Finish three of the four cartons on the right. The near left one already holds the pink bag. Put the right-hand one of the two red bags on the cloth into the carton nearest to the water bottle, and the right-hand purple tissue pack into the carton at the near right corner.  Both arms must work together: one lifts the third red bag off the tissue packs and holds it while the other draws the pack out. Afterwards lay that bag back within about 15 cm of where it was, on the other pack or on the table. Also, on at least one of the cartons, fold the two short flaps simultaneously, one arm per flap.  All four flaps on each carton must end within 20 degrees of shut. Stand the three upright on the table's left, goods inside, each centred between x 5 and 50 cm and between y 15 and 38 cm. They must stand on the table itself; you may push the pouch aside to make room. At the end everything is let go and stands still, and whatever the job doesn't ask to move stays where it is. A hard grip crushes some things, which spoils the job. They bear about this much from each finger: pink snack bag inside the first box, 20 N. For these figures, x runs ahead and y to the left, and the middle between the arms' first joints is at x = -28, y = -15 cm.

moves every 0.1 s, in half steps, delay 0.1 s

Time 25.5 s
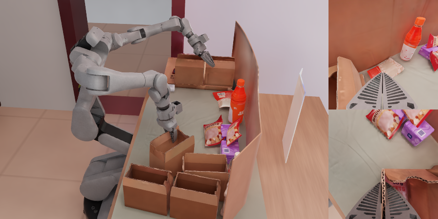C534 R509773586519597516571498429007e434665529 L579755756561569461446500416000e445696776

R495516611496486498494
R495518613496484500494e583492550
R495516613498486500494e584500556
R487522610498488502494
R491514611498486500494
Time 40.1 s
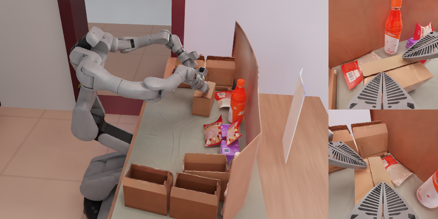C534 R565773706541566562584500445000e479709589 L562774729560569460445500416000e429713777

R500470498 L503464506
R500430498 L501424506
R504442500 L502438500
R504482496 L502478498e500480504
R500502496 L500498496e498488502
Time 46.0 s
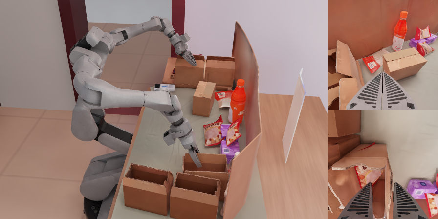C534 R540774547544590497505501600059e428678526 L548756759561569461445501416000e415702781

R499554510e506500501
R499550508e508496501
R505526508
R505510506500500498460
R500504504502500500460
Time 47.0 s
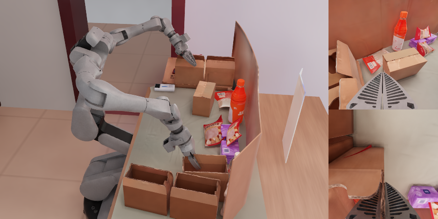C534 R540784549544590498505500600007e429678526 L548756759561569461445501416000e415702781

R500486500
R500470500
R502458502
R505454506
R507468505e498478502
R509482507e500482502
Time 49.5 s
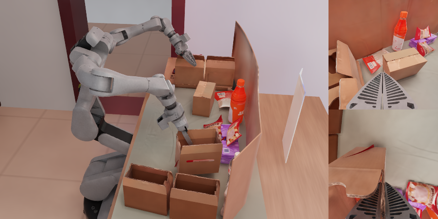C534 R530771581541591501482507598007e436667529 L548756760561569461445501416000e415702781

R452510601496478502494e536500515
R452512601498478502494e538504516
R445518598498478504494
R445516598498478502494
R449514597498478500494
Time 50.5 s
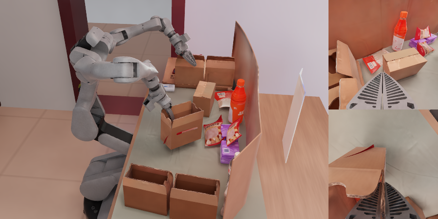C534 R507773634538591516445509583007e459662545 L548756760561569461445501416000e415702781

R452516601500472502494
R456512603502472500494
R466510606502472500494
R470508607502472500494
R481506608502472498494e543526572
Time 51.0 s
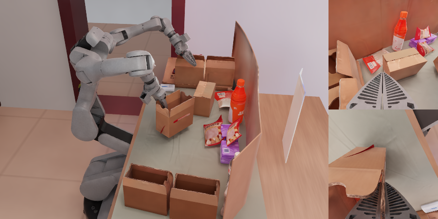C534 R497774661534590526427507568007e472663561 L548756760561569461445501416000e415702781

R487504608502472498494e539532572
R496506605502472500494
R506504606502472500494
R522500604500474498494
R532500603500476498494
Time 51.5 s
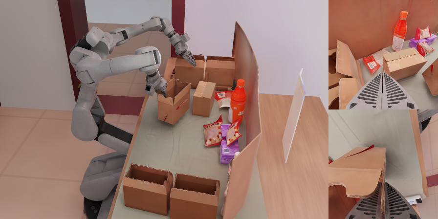C534 R497773690527589536413507549007e480667581 L548756760561569461445501416000e415702781

R546502596498478498494
R555504591498480500494e509532588
R562508576498482500494e504538580
R562520560496486500494
R552530541496488498494
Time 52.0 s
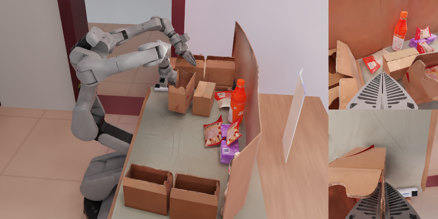C534 R510772713521589541406507532007e482672601 L548756760561569461445501416000e415702781

R545542524496490498494
R524554504496494500494
R508554497
R500542496
R504530496e502534498
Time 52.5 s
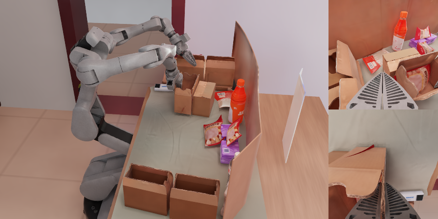C534 R517781718518589541404508526007e482679610 L548756760561569461445501416000e415702781

R505520493498502500539e502528498
R501512494498502500539
R501506494500500500527
R500506496500500500506
R502504498
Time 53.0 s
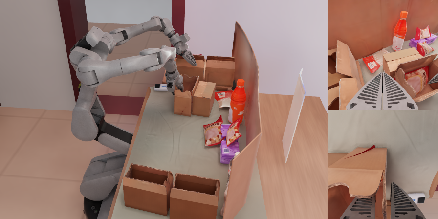C534 R517784718518589541404508527043e482682609 L548756760561569461445501416000e415702781

R502504498
R502504498
R502468498
R502434498
R502418498
R502418496
R502426496
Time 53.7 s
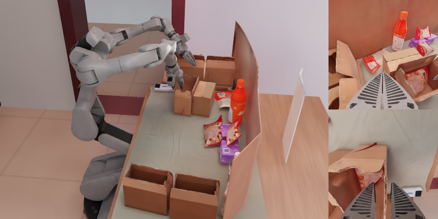C534 R517772718519589541404508527043e482677609 L548756760561569461445501416000e415702781

R502436496
R502452496
R502466496e498492502
R500482498e500500502
R502498496
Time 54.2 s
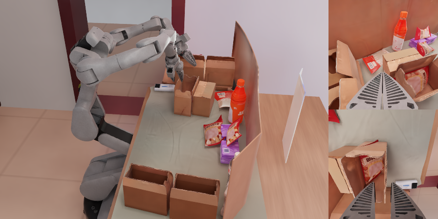C534 R517759718519589541404508526043e481670609 L548756760561569461445501416000e415702781

R502502496
R502502496
R502502496
R502502496
R502502498
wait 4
R511494473508506499460 L497508494
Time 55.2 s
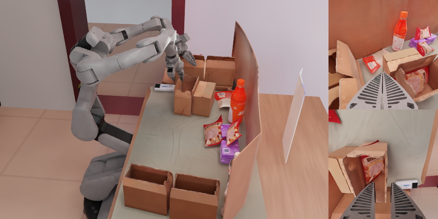C534 R518759718519589541404508527043e481670607 L548756760561569461445501416000e415702781

R525486447516514498460 L497518488
R523484449518514500478 L497520488
R517488450520514498500 L495520488
R514492440522516498500 L495522488
R512496442520514500500 L495522488500500502500
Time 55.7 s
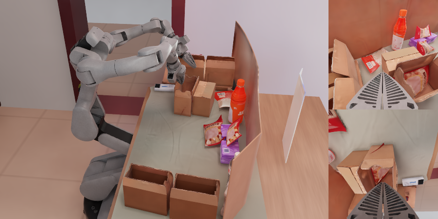C534 R523757706526583549407507537000e482673587 L548759757561569461445501416000e414704781

R512506442520514498500 L495522486
R514518434521516494500 L494524484
R507518447518514496500 L495522486
R504534459518516496500 L495522486
R506552463521518494500e457590430 L494526484
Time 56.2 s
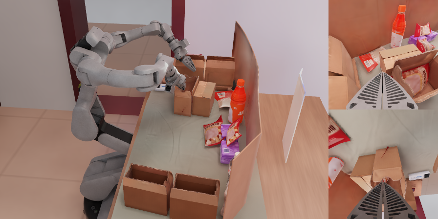C534 R526759692536573559413504549000e476683564 L547763755561569461445502416000e413706780

R497546474516514498500e465574451 L495520488
R499524512506506503500 L491510469
R509506549 L487504447
R512500565 L481504434
R511496569 L482502436
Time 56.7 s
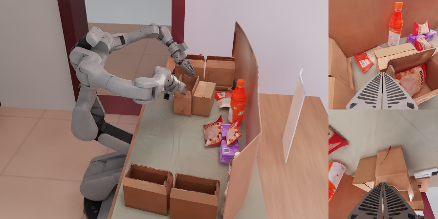C534 R528767693542567561416502555000e474695560 L545767747561569462445502416000e411710780

R511502565 L484508439
R510510559 L486514443
R504520540e507528533 L490524463
R500526522e500532518 L494532480
R499536508 L497536490
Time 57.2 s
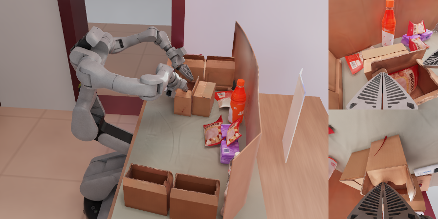C534 R531770706541567562416501555000e478698572 L542770735561569461445501416000e409715778

R499536506 L498536496e498502498
R498522504 L500522500e500496500
R496506502 L498510498
R496462500 L498456496
R496418500 L498408496
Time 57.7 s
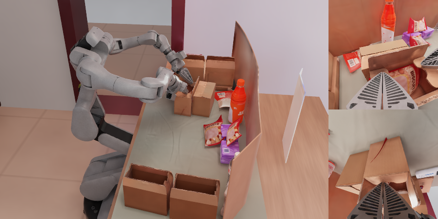C534 R531774706541567562416501555000e478701573 L542774735561569462446501416000e407716778

R532402501 L466410497
R562418496 L432432499
R572452495 L415480494
R570478497 L417508494499500506500e427490495
R570492497 L420514500e423486492
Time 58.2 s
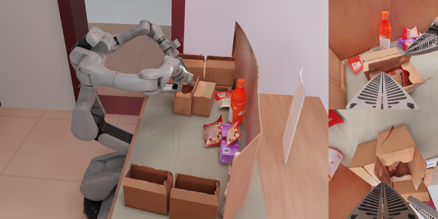C534 R541758706541567562416500555000e480692574 L530756736562568462446502416000e400713778

R546494499e504506518 L444516500
R528518499e501518512 L445524497
R520540502 L438526500
R518542502 L442530502
R483526510 L485536495e478490496
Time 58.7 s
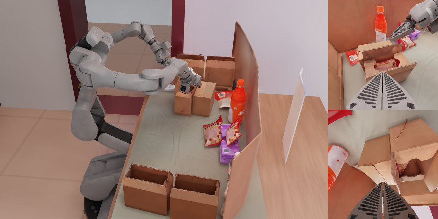C534 R552762705542567561416501555000e481695578 L515760736561569461446501416000e386712776

R451514515 L525540491e517490510
R435508516 L549526485
R435504516 L563506484
R439508518 L567500483
R445510517 L563502484
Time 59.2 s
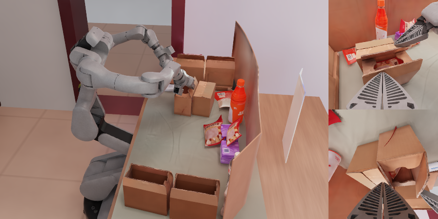C534 R540766708542567561416502555000e480698577 L523767734560570462446500416000e391711777

R465520512 L541514490
R481530508 L522524496e515492505
R492538503 L510532499e502494502
R494536503 L502540498
R496522502 L500526500
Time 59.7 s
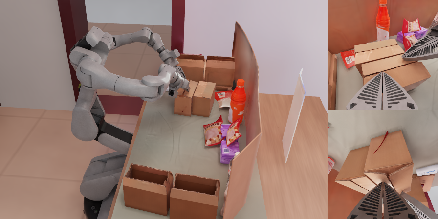C534 R534772709542567561416501555000e479702576 L531773731560570461446501416000e398710779

R496508502 L500508504
R496466500 L500462504
R496426500 L502422502
R502436502e504478500 L499444492
R504474500e500498500 L499484494
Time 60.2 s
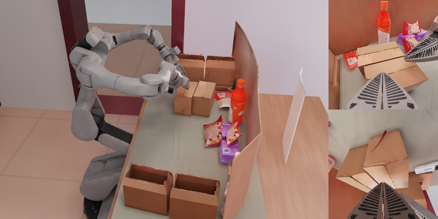C534 R534766710541567562416501555000e480700576 L531766733561570462446501416000e399709779

L497500494
L497500494
R500496502 L498500496
R500496502 L498500496
R500496502
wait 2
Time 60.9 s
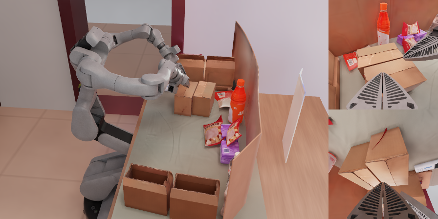C534 R534764710541567562416501555000e478701574 L531765732561570462446501416000e399708779

hold
R493498469521518508540 L482488540
R488498437540536516540 L466476582498502500500
R490514417546544522540 L458482607
R498518416549544523526 L454486605
R506522415551542523515 L454486603
R512526414550540521506 L456484605500498500500
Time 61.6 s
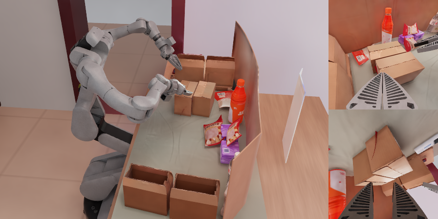C534 R533763695554550568439467572056e462717555 L523757752560569459444500417000e390703779

R516532414550540521500 L474494565
R520534414550540521500e388566463 L490504525
R521536411550540519500e393560476 L499504506
R515546410550538521500 L501502506e496484502
R519544408552538521500 L501502506e496482502
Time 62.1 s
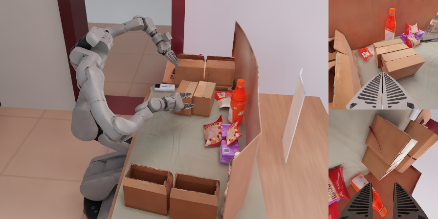C534 R539768673570528565472427562059e436733544 L518755762561568459445499416000e386700779

R523540405552540519500 L499504506
R519542404550540519500
R516540402550538519500
R512536400550538519500
R508534397548540519500
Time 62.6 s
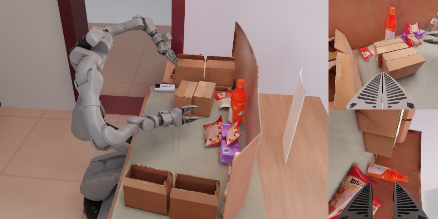C534 R546774649587513548501403524059e420741544 L518756762560569460445500416000e385699779

R498530396548540519500e435528514
R492524396548540519500e435524512 Le498486502
R476530396549538523500 Le498484502
R471520392549538523500 L498504500
R458510386545540524500
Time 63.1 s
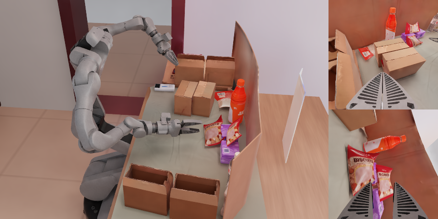C534 R547778619597514519518405475059e405746546 L518756762561569460445500416000e385697779

R448506383545540526500
R436502386543536526500
R427500391539534526500
R430504419528526523500
R438510446520518518500e442490506
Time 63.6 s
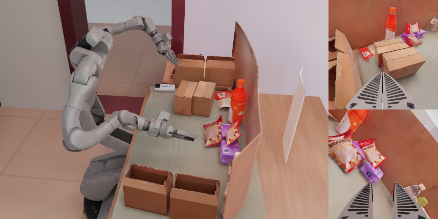C534 R536773588595530494519426435059e391742543 L518756762561569460445500416000e385697779

R449506453518516514500e447496511
R449508455520514516500
R449504455518514516500
R447504455518514514500
R449498455518514514500
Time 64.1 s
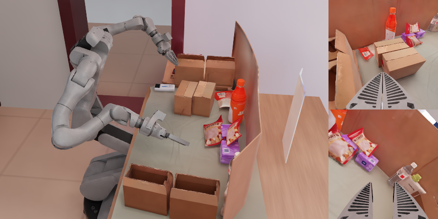C534 R525770573590542486516440422059e380741545 L518756762561569460445500416000e385696779

R449500457518514514500 Le498488500
R433486436524522518500 Le498488500
R413476418532528523500 L498504500
R427474433528524517500e516506498
R444472441521520512500
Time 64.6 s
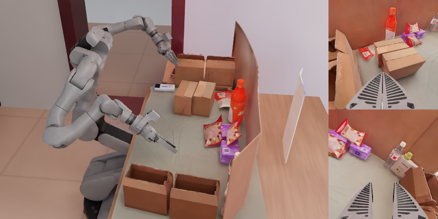C534 R509767558580558482509459409059e376745552 L518756762561569460445500416000e385695779

R446476441519518512500e498460458
R448476443517518512500e481442452
R449484449517518512500
R451490455517516512500
R451492455519518512500e455428470
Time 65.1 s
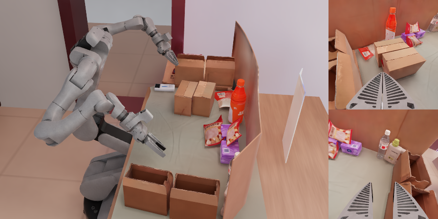C534 R496760545571568481498475403059e374734543 L518756762561569460445500416000e385695779

R449490455519518512500e449422473
R439500456526522516500
R435500450530528517500
R449500455523524514500e459430490
R463502468517516510500e463436494
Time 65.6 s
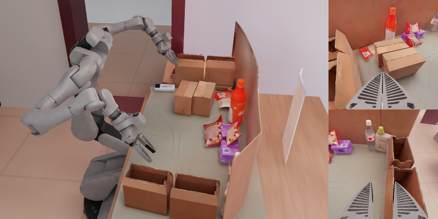C534 R482755533560578484480495402059e365718537 L518756762561569460445500416000e385695779

R475510488511508507500
R490510497
R498504502
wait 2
R500532500
R502562498500504500500
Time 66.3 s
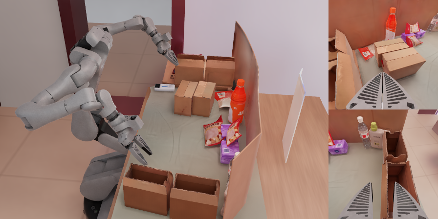C534 R478758530556581485475500403059e360711537 L518756762561569460445500416000e385695779

R506542497e479500514
R506530501e477486508
R498546500
R496554504
R502548502
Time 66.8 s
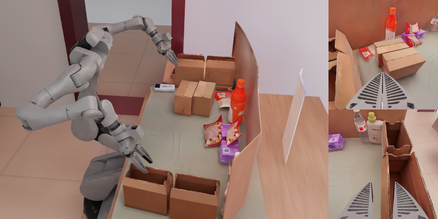C534 R479770530556581484473499404059e356714540 L518756762561569460445500416000e385695779

R504544502e487510513
R506544503e487508513
R501550506
R500544504
R504524502
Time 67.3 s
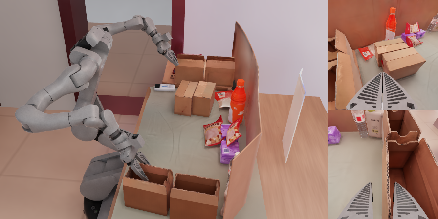C534 R479783531556582484473499404059e354717544 L518756762561569460445500416000e385695779

R504506500500502498460
R504500498500502498460
R502500498500500500461
R500502500500500500485
R500502500500500500494
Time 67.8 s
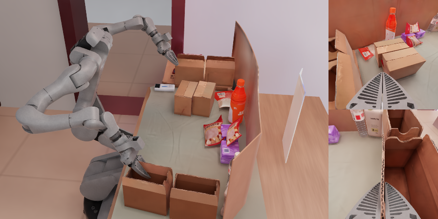C534 R479785531556581484473500404007e354719545 L518756762561569460445500416000e385695779

R500500500500500500494
R500500500500500500494
R502486500
R502472500
R502462498
R498462500
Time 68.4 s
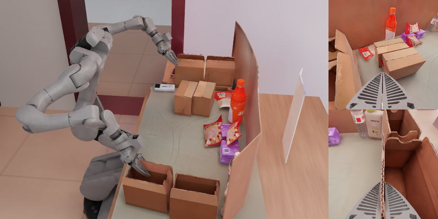C534 R480781532556581484472500404007e354718544 L518756762561569460445500416000e385695779

R498478500
R498496498
hold
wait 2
R489472533506490497494
R481444568514482495494
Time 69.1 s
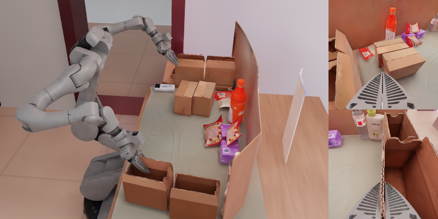C534 R479777533557581485474501403007e354717543 L518756762561569460445500416000e385695779

R471460595518480494494
R468482604517480492494
R472488607517478490494e455510549
R478488601515476488494e457504549
R476496605513474491494
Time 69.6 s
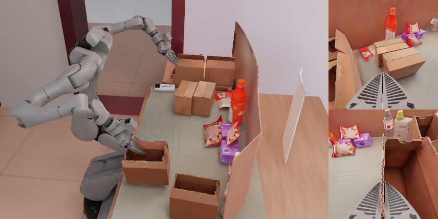C534 R473769559563577510495517402007e346718552 L518756762561569460445500416000e385695779

R476500605511474493494
R483500610511472491494e472506543
R485498610511470489494e468488537
R483500614511466491494
R485502614509466491494
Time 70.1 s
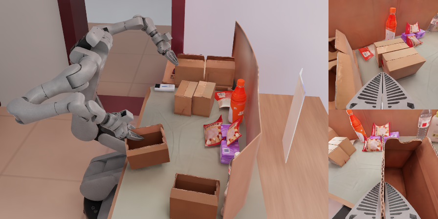C534 R468769587563570535523526406007e339720562 L518756762561569460445500416000e385695779

R489500614505464489494
R491498613505462489494e504482478
R493498615503462490494e522484454
R491500615501460490494
R496498617499458488494
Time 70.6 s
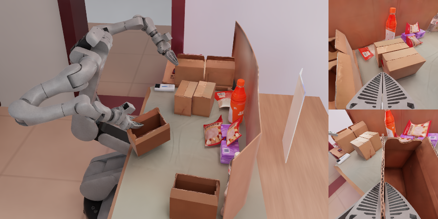C534 R466770616553563557554527420007e342720558 L518756762561569460445500416000e385695779

R504494616497458486494
R511494609493460487494
R511494609493462487494e657508402
R512494583493470487494e645484417
R512494563493476491494
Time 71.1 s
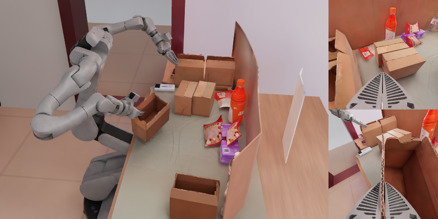C534 R466770645537561570579519442007e369723539 L518756762561569460445500416000e385695779

R512494555493480493494
R517494551493482491494
R517494553493484491494e643422460
R519494550491484489494e638520496
R533484551490484485494e633622547
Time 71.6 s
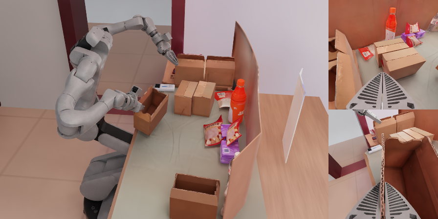C534 R465772659527563573587516454007e399716529 L518756762561569460445500416000e385695779

R537474569490480483494e653660581
R535466613488468481494e721672637
R533462647486460477494e765636677
R533462668482458476494e781578701
R533462672477458474494e767514703
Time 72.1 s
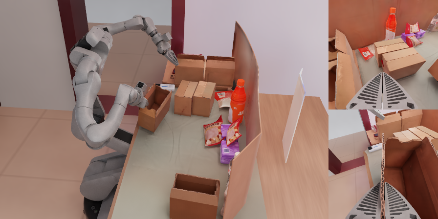C534 R470773672522567571591512460007e425737545 L518756762561569460445500416000e385695779

R540466661478468476494e728460688
R548468642480480480494e669428660
R550476624485494487494
R546488616487500491494
R541504605487504495494e557432607
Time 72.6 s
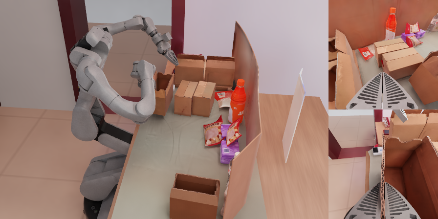C534 R479771706518577561597496476007e467732584 L518756762561569460445500416000e385695779

R538514595488506497494e542430594
R543522564494504497494
R536534541496498498494
R519546514e506486503
R502548504e505492487
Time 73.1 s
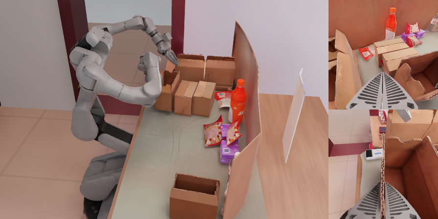C534 R488779723520581555596493474007e473723602 L518756762561569460445500416000e385695779

R510526501
R506520499
R504512500502502500539
R500506500500502500539
R498502500500500500527e504492498
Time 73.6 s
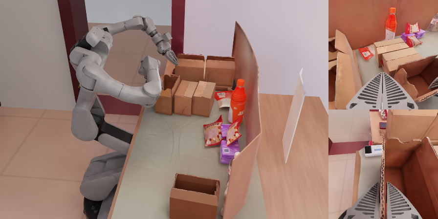C534 R489784723521581555596493474028e474723600 L518756762561569460445500416000e385695779

R498502500500500500506e504492498
hold
hold
hold
R498468500
R500434500
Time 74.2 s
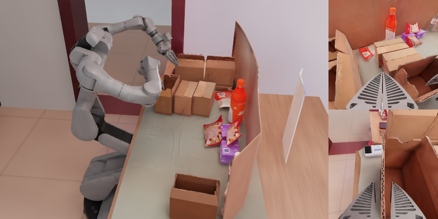C534 R488784723521581554596493474043e474721600 L518756762561569460445500416000e385695779

R506414503
R506414503e530426503
R506424503e530420499
R512430503
R508452499
